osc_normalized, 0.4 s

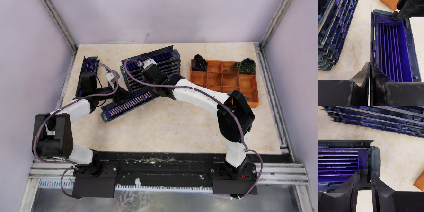R 336 41 149, 61 32 -72, 50 -87 4, 19. L 325 161 131, 42 -86 -29, -83 -49 26, 4. Camera -184 -40 956, 48 6 -88, 3 -100 -6

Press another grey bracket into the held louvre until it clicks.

[-0.009, 0.003, 0.018, -0.105, 0.314, 0.022, 0.61, 0.004, 0.006, 0.000, -0.001, -0.001, -0.002, 1.00]
